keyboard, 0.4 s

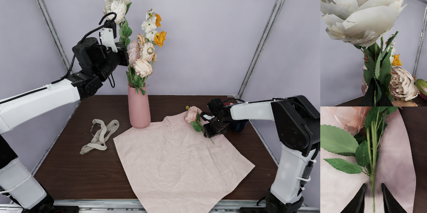R 265 642 531, -12 95 29, 93 0 37, 34. L -138 193 609, 31 -21 93, 95 1 -32, 1. Camera 667, 0 64 77, 100 -1 0

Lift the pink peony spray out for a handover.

R> r1 L> d4 f46 w9 k2 l1 x1
